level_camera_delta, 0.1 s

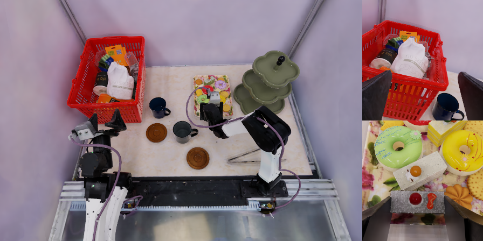R 119 916 574, -2 44 90, 100 -1 2, 63. L -298 608 375, -15 -31 94, 97 -25 8, 86. Camera 954, -3 87 49, 100 4 0

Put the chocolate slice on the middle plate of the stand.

R504481491495500496496 L500500500
